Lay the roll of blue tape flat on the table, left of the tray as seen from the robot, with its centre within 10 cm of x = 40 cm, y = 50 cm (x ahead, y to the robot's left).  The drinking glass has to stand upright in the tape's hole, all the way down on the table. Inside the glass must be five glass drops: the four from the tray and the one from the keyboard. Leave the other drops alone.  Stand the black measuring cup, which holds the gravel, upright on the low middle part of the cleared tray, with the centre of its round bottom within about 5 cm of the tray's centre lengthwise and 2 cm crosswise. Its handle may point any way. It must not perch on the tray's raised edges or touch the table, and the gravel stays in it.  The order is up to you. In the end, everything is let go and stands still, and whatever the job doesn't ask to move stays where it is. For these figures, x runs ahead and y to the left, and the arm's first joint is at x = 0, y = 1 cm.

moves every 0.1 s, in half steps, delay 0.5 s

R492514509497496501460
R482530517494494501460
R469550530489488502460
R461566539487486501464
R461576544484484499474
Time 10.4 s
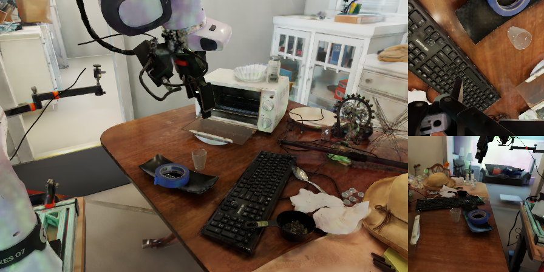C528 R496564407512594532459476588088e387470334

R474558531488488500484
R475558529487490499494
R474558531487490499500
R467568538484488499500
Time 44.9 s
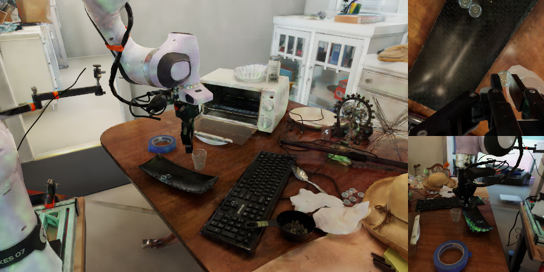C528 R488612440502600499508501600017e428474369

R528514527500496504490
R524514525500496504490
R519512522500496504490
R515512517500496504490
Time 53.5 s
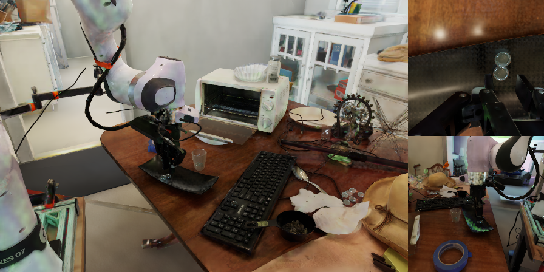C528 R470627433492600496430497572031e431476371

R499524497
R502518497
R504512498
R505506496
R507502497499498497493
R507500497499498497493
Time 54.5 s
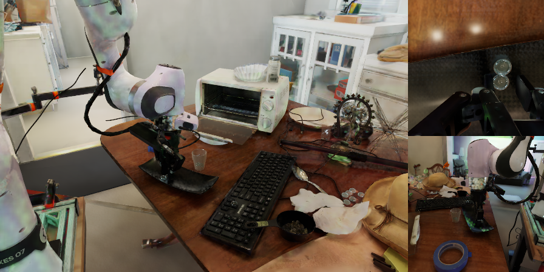C528 R469632433491600497431496572030e433478373

hold
hold
hold
hold
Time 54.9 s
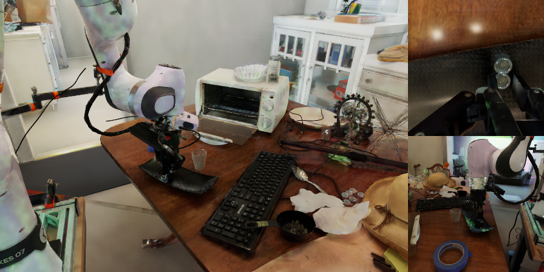C528 R469632433492600497430496572023e434478373

R499498502500502500476
R500498500500502500476
R500498500500502500479
R500498500500502500483
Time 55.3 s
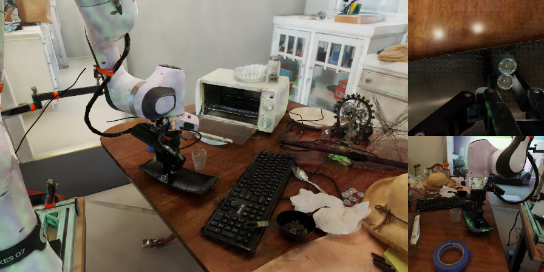C528 R470632433492600497430497571023e434478373

R499498502500502500483
R499498502500502500483
hold
hold
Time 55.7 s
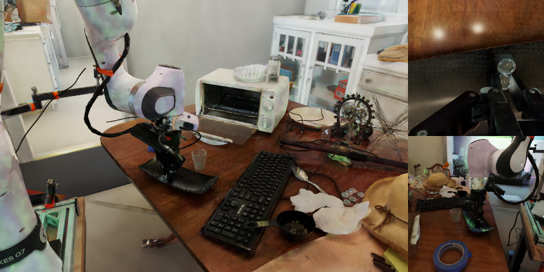C528 R470632433492600497429497571017e433478373

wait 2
R503474502
R507450504
R532420518500500496490
R550400529502500494490
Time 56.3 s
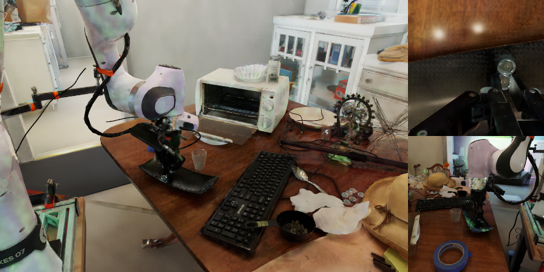C528 R470632433492600497430497571017e433478373

R568408538503500492490
R576428541503500492490
R575454538502500494490
R561476527
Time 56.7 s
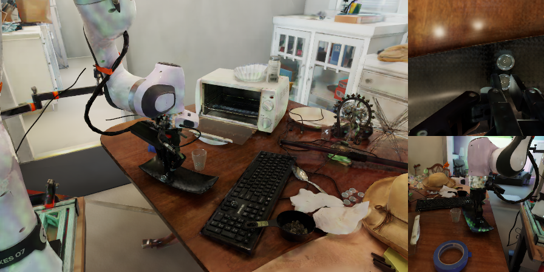C528 R471629434494600498430497571017e432477372

R554492523
R550506522494498501490
R547512523493496503490
R544516521495496504490
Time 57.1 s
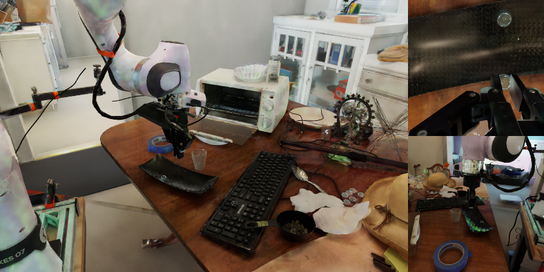C528 R480616440499600501431499572017e428474368

R539516517495498504490
R534516514495496504490
R531514510495496504490
R530512509495496504490
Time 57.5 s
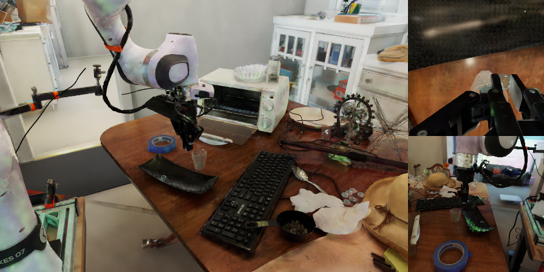C528 R487612443502600503431499572017e429475369

R530512509495496504490
R526512507495496504490
R521512504495496504490
R518512502495494504490
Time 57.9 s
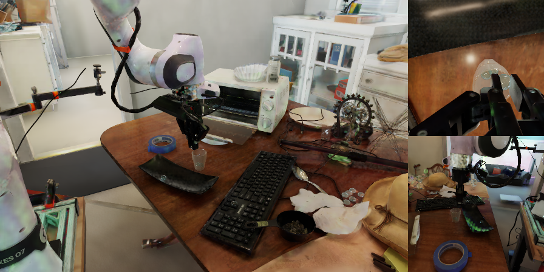C528 R491613446502600503431499573017e432476371

R514510500495494504490
R513510499495494504490
R511510498495494504490
R511510498495494504490
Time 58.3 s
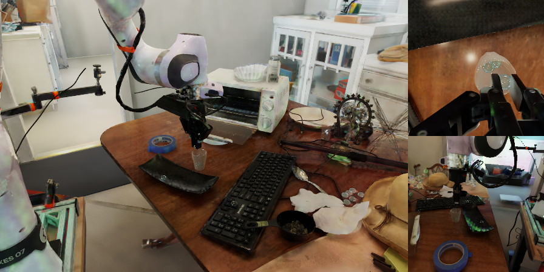C528 R493613448502600503432499573017e433477372

R510510499496496502490
R506508502
R502504504
hold
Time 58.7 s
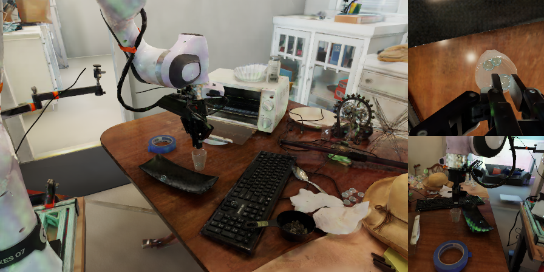C528 R494613448502600502432499573017e434478373

R496498502
R496496500
R497498498
R498498496
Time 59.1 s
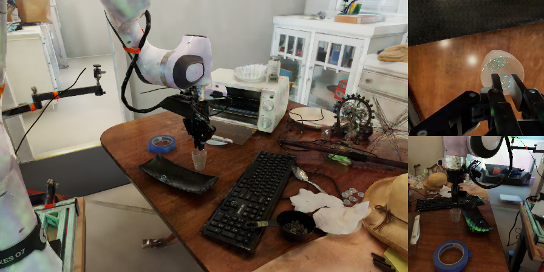C528 R495615447501600500430500572017e436479373

R499498497
R498498496
R498498496
R498498496
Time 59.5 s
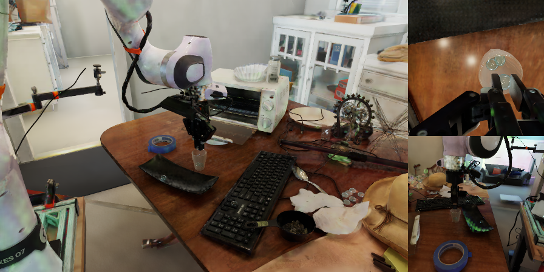C528 R495615448500600500430500571017e436479374

R498508496
R498518496
R498526496
R498534499
R502530501
R502522504
R504516505503502499514
R506510506
R506508506
R506508506504502498496
R505508508504502498490
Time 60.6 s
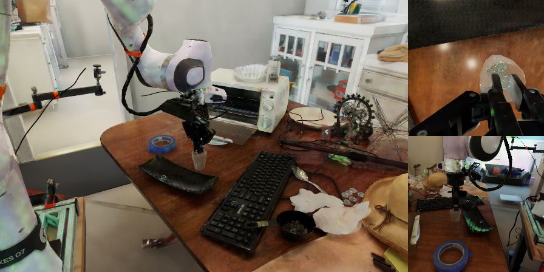C528 R495618447499600499430500571017e437480374

R502508504501502498493
R500506500
hold
hold
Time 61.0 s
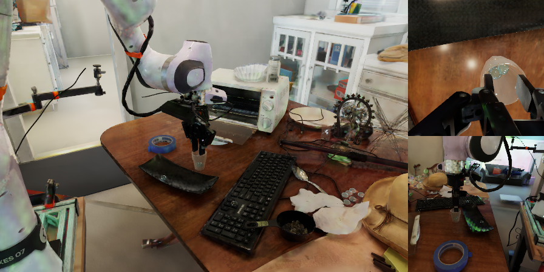C528 R495618447499600499430500571030e438480375

hold
hold
hold
hold
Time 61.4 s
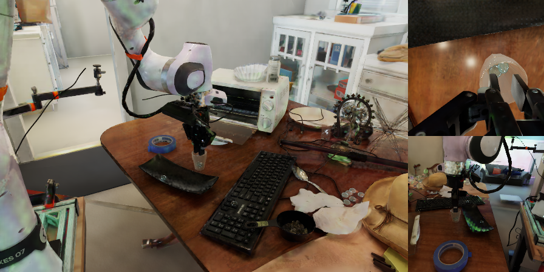C528 R495620448500600500430500571021e438481375

hold
hold
R500474500
R498452499
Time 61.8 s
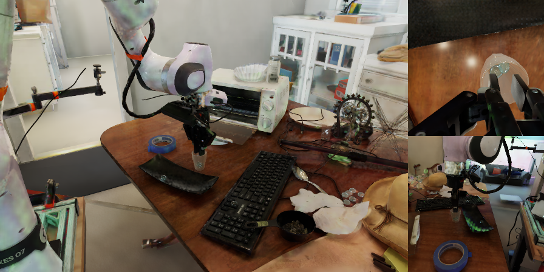C528 R495620448500600500430500572021e438481375

R473450483
R444454465
R441468463
R426488453495500508510
R417502448493500512510
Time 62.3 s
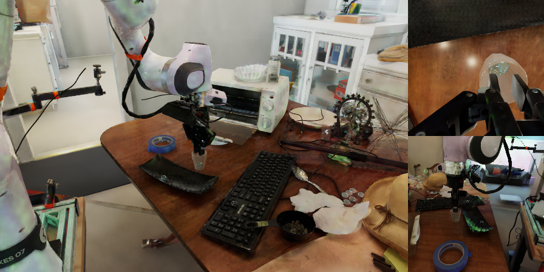C528 R495619448501600500430500572021e437480375

R409512445490502515507
R406520443487502520500
R410520448484502521500
R422518455484502521500
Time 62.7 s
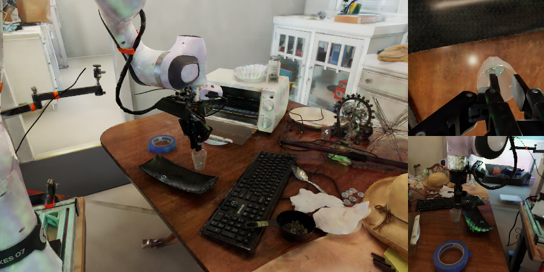C528 R492614446502600500430501571022e433477372

R434514463487500520500
R451506476490502515500
R463508484494500513500
R470512488496500510500
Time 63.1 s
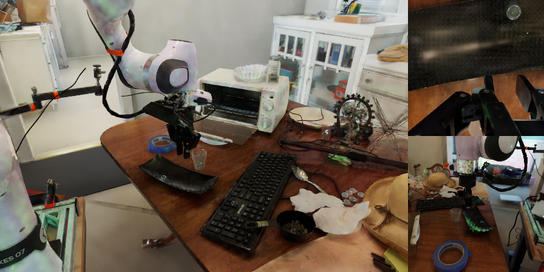C528 R481618438496600495430501571031e430476370

R470516491496500510500
R471518494496500510500
R473518495499502509500
R476518497499502509500
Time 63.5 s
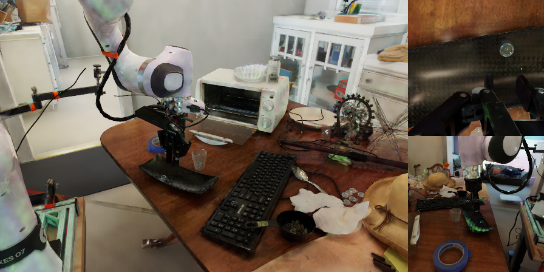C528 R473621433490599489430501571030e430475370

R476518497500502507500
R478518501500502507500
R482512503
R484508507
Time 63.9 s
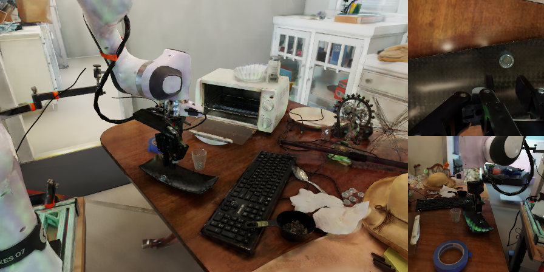C528 R471623431488598487430501571030e430476371

R487504509
R487504509
R489504510
R490504508
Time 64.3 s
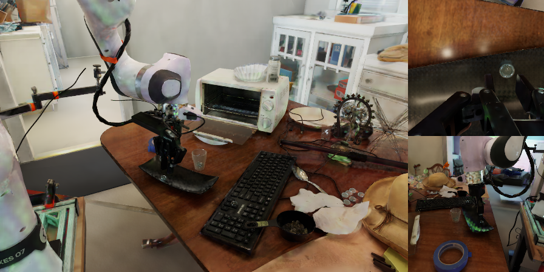C528 R469625430486598485430501571030e431476372

R495502504
hold
hold
R504500498
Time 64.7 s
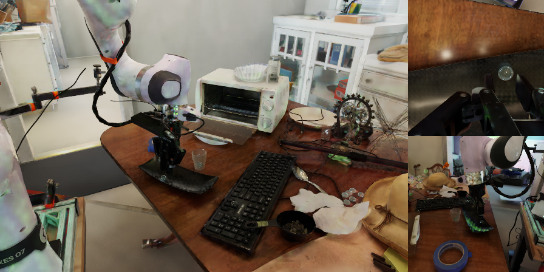C528 R468626430485598485430500572030e431476372

hold
hold
hold
hold
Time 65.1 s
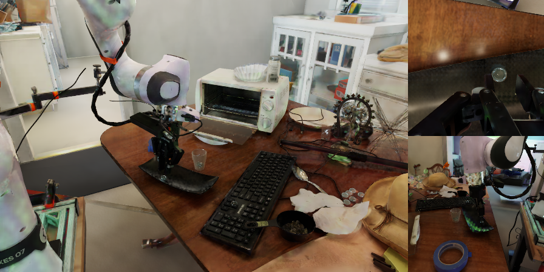C528 R467626431484598486431499572030e431477372

hold
hold
R498512499
R498522499501500498500
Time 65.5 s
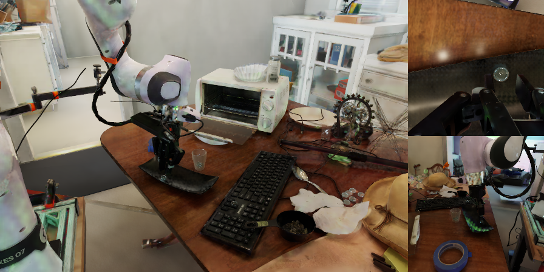C528 R468626431484598486431499572030e431477372

R498528496
R496528495
R497522493
R499516494
R502510494
R503504495
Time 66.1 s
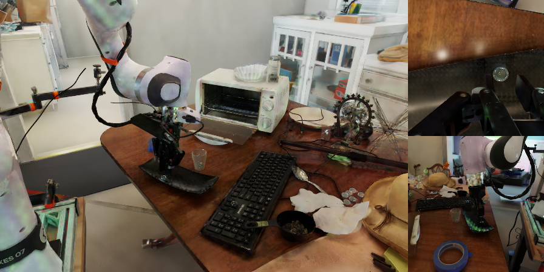C528 R467627431484598487430498572030e432477373

R503502495499498497493
R503500495499498497493
R503500495499498497495
R503500492
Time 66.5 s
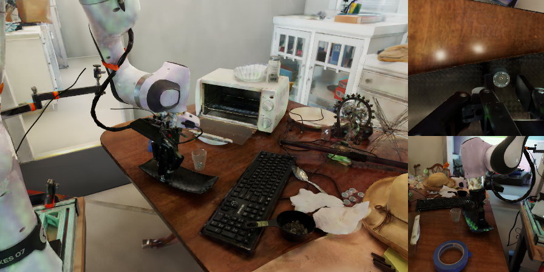C528 R467631431483598487431497572030e434478374

R503500492
R503500495
R503498495
R502498497
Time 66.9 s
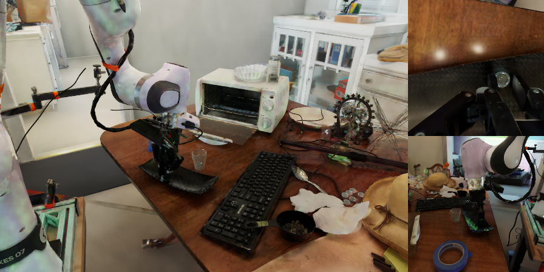C528 R467631431484598488431497572023e434479374

hold
hold
R500496500499502497476
R499496502499502497476
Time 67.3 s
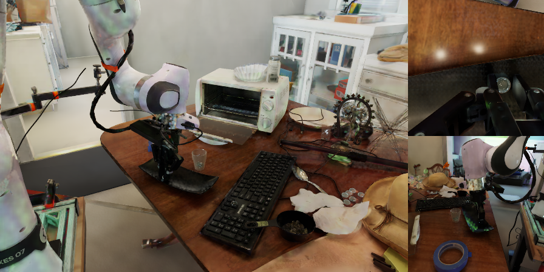C528 R467632430484598487430498571023e434479374

R497496501498502499478
R497496501498502499483
R498496499500502500483
R499498497500502500483
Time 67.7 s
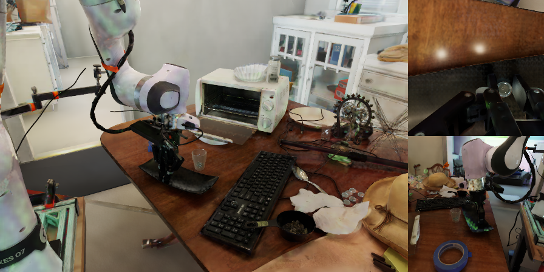C528 R467632430485598487430498571022e434479374

hold
hold
hold
hold
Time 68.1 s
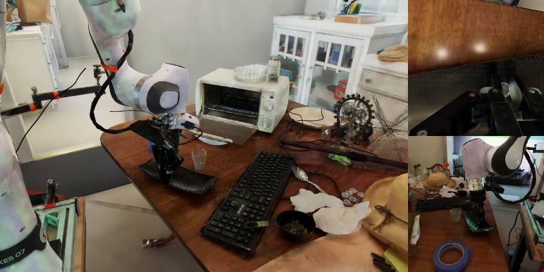C528 R467632430485598487430499571017e434479374

R502478504
R506458506
R523434517502506497490
R536416525505512492490
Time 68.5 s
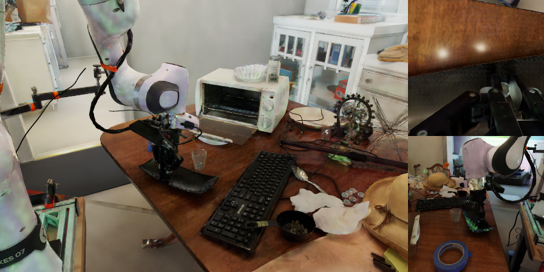C528 R467631430485598487430499572017e433478374

R555420537510520488490
R567432544511526486490
R558454539510524488490
R565470543509522489490
R569482548509520489490
R571490549509518489490
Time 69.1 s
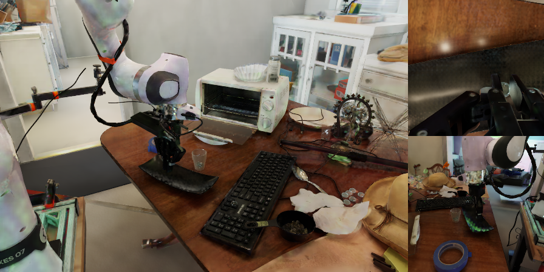C528 R471623432489599490432500574017e430476371

R555498540505512492490
R548510537502506497490
R543516537
R543520537
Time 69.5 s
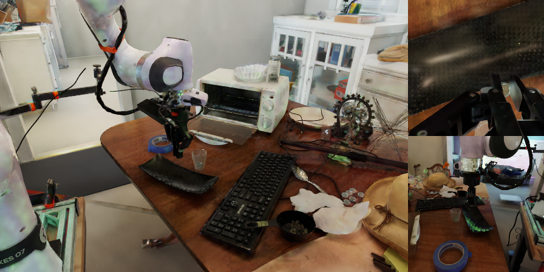C528 R479615437496600497442500581017e427474368

R542520534
R537520531
R533518526
R530518524
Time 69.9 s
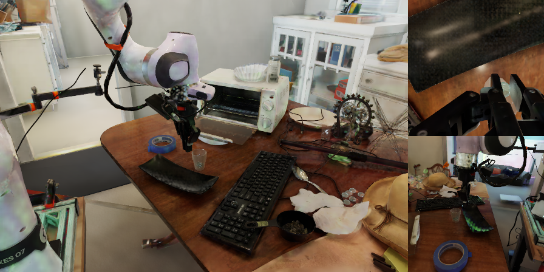C528 R486612441501600500447500585017e428474368

R528516523
R528516520
R523514517
R519514512
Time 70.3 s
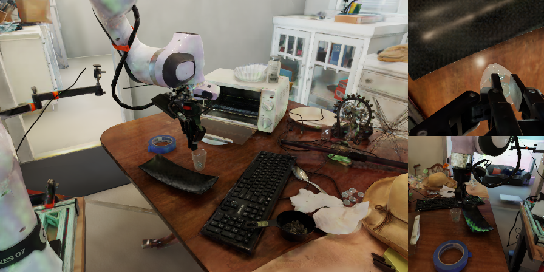C528 R490612444501600501448500585017e431476370

R514514509
R512514507
R510514506
R510514506
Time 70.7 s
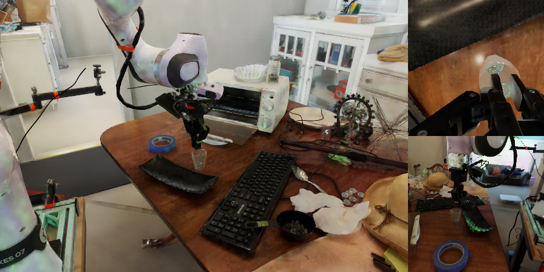C528 R493613446502600502448499585017e433477372

R510512506
R508510505
R505506503
hold
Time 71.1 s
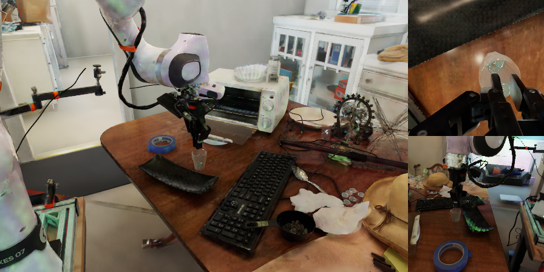C528 R494613447501600502448499586017e433478372

hold
R499496497
R497496498
R497496498
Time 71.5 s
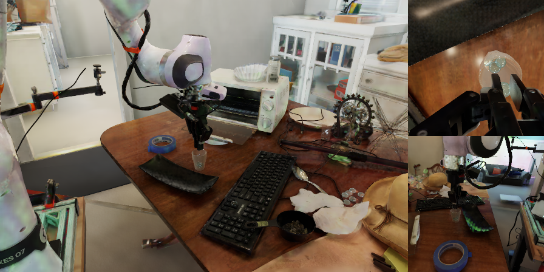C528 R495615448500600500448500585017e435479374

R497496498
R497496498
R497496498
R497496498
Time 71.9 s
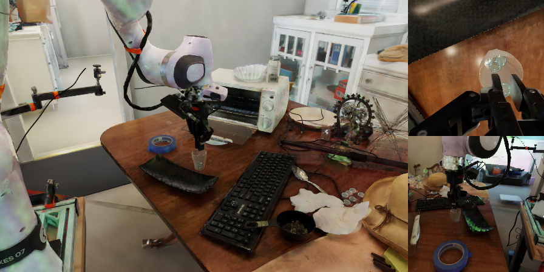C528 R495615448500600500448500585017e436479374

R497496498
R497506498
R497516498
R497526498
R497534498
R499532502
R501526503
R504520505504500498514
R506516506504500498505
